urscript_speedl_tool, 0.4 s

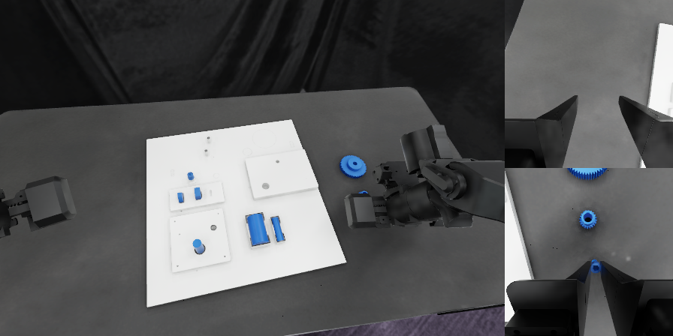R 283 506 201, -1 98 21, 100 0 4, 9. L -340 400 149, -16 90 40, 93 0 38, 50. Camera 537, 3 85 53, 100 -4 0

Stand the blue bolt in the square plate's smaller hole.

speedl(in_tool([0.049, -0.060, -0.077, 0.04, 0.01, -0.18]), a=5) # right
rq_move(245) # right
speedl(in_tool([0.000, 0.000, 0.000, 0.00, 0.00, 0.00]), a=5) # left
rq_move(106) # left
